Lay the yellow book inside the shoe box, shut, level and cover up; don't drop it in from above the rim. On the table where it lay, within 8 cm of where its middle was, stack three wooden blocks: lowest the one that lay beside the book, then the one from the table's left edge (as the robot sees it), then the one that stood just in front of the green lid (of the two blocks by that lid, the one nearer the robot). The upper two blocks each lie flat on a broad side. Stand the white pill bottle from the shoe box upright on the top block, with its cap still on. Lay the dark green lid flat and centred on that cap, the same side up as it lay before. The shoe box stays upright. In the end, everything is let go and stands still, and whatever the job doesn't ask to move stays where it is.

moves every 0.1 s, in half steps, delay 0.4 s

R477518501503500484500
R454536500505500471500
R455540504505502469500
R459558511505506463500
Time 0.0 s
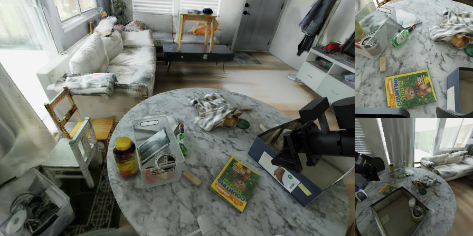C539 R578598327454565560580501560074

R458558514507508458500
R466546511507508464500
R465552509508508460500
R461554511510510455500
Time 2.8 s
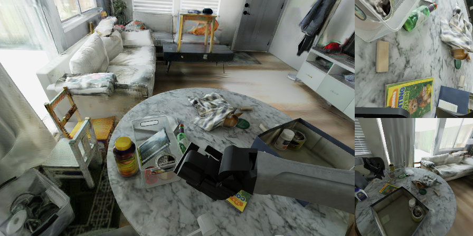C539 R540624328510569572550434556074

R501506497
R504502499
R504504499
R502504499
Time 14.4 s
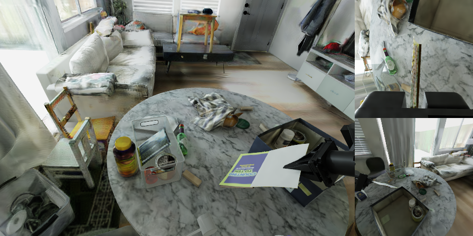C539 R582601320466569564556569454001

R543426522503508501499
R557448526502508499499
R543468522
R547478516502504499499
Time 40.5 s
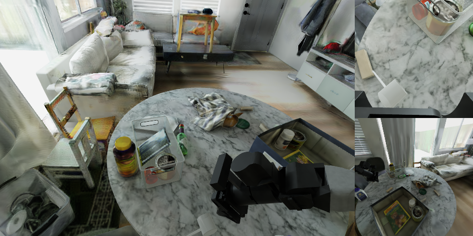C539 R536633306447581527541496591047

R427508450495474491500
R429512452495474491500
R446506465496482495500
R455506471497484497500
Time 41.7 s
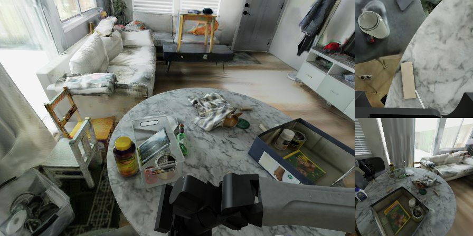C539 R514640288461592506512499599047

R478504484497492499500
R483502487498494501500
R486500490
R487496492
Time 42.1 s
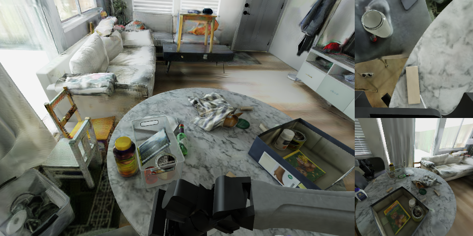C539 R511640287462592504509500600047

R487496492
R487496492
R491500492
R496502495
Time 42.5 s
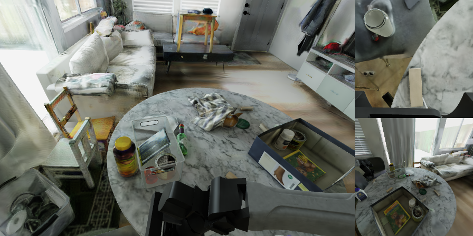C539 R510641286463593502507501600047

hold
hold
hold
hold
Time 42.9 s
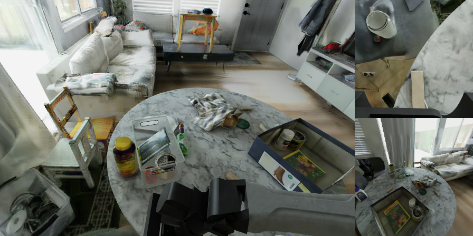C539 R509641285462593502506501600047

R489512510502498499500
R478524516502494499500
R478532518501494497500
R486534515499494498500
R491528511
R491518511
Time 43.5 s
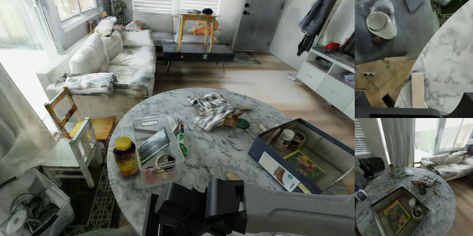C539 R507641285461592502505500600047

R490512514
R494512513
R496514514
R498518513
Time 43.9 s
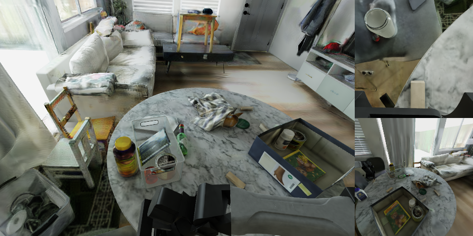C539 R505647285463593500501501600047

R504524511
R508524510
R511522509
R513520508498502494500
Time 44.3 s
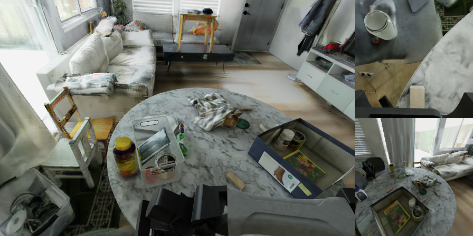C539 R503648286461592500500500600047

R513520508498502494500
R514520510
R514516510
R513514508
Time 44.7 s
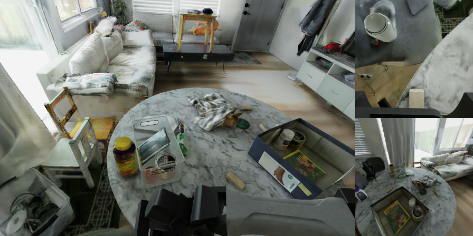C539 R502649286460592500500500600047

R508510506
R504506501
R502504499
hold
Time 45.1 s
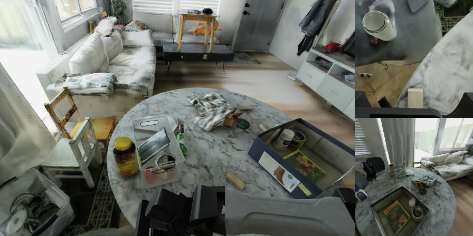C539 R502650287461592500501501600047

hold
hold
R499498498500500500470
R499500498500500500470
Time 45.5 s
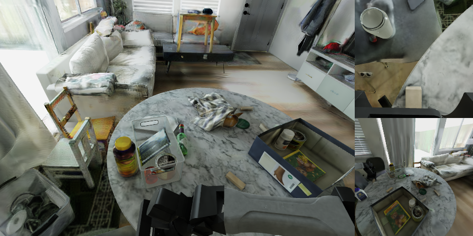C539 R503651287462593500501501600047

R500500500500500500484
R500498500502500499495
R500498500502500499495
R500498500500500500495
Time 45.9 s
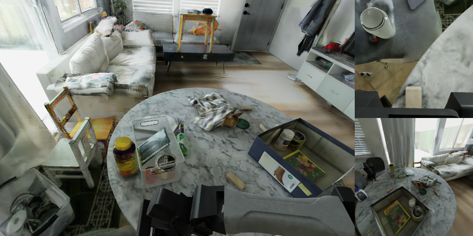C539 R503651287462593500501501600027

R513458500501500504505
R523418499502500508500
R540390508502504508500
R547362520504510511500
R550350545505520515500
R558358563505528515500
R565398569504534513500
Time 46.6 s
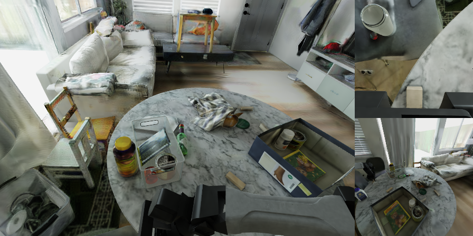C539 R506650286465594499501502600022

R569434568503536510500
R567456562502534506500
R564462561504534507500
R563458564505536509500
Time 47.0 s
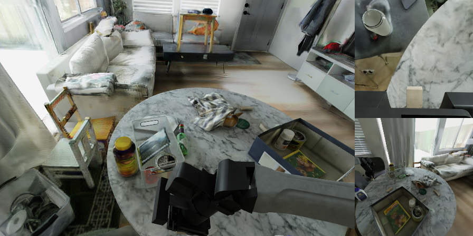C539 R515634293463593502509501600022

R565454565507536508500
R543452547508528510500
R545456546508528510500
R550460549508530510500
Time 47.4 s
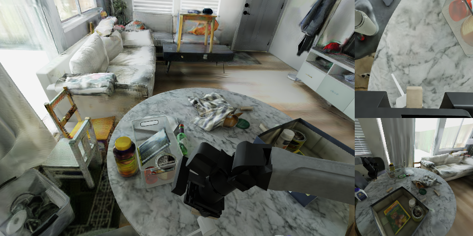C539 R526633303465593507525502597022

R563462557507534508500
R547458548507526508500
R545464546507526508500
R550472549507528508500
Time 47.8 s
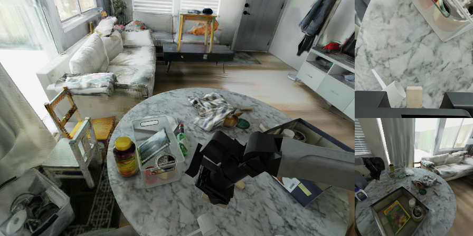C539 R534632311466593512538502592022

R557476553507532508500
R562488560506534506500
R559500557508532504500
R554508550505530503500
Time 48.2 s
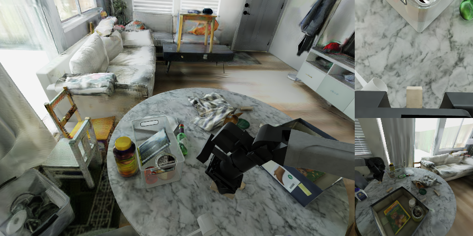C539 R542633319468593516550502587022

R543502536504524501500
R537498536505522503500
R532498534506520504500
R531500530505518503500
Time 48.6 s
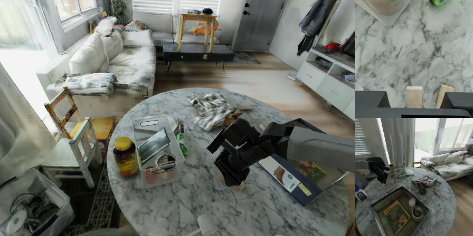C539 R551637329471593521562502578022

R529498524504516501500
R521494520505514503500
R518496517505514503500
R518496515504512501500
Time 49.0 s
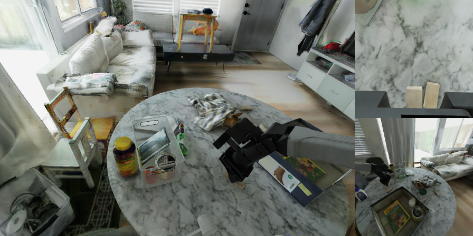C539 R557641334473593524569502572022

R516494516504512501500
R516494518504512501500
R516496518504512501500
R514498512503510501500
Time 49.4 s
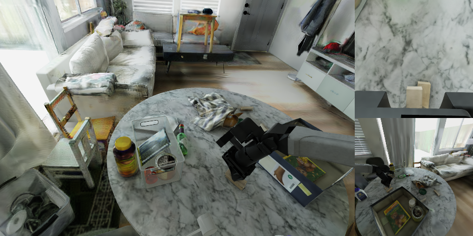C539 R560643337474593525572502569022

R511496507503508501500
R508494504502508499500
R506492504503508501500
R504492505503506501500
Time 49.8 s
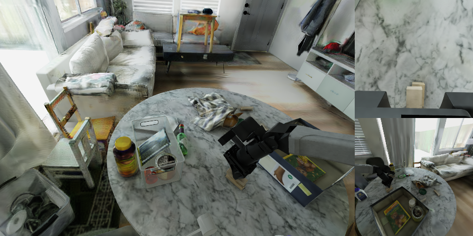C539 R562643339474593526574502567022

R504492505503506501500
R504492505504506501500
R503492503
R503492501
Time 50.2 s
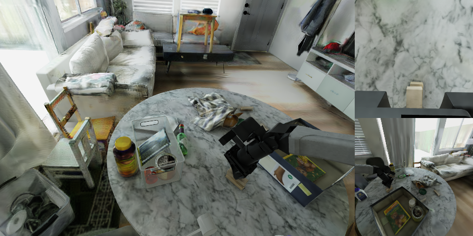C539 R563643339475593526575502566022

R501490502
R499488503
R499488503
R498488501
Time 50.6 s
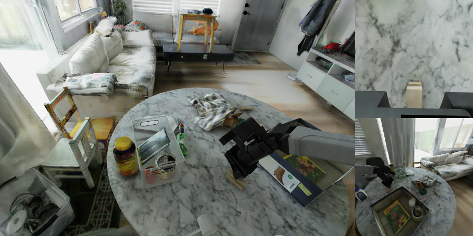C539 R563644339476593527577501564022

R498490501
R498492501
hold
hold
hold
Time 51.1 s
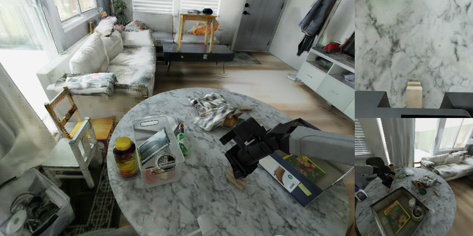C539 R563643339476593528577501564022

R500508500
R500514500
R499512498
R501516497
R500518500
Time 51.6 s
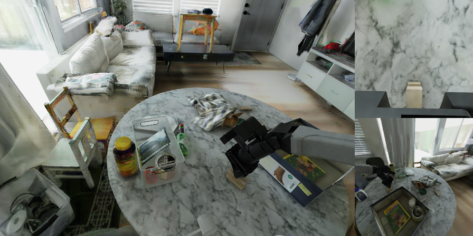C539 R563643340475592529577501564022

R501518497
R501520497
R501524497
R501522497
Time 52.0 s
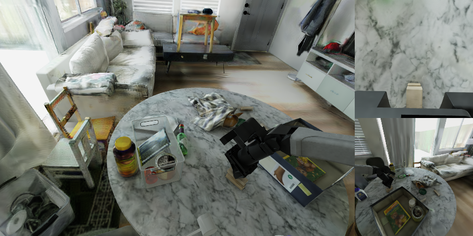C539 R563644340475592530577501564022

R501518497
R501514497
R501514497
R501514497
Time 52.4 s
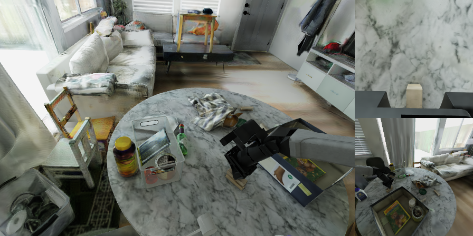C539 R563645340474592530577501564022

R501514497
R502512499
R500512500
R500512500
R500512500
R500512500
R500508500
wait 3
